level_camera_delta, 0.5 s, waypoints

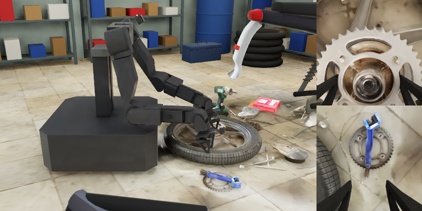R 252 736 1395, 29 95 -12, -41 1 -91, 54. L 337 788 1805, 30 95 9, 27 1 -96, 94. Base. Camera 908, 0 34 94, 100 0 0

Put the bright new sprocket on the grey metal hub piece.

R500500500500500500501 L500501500500500500506
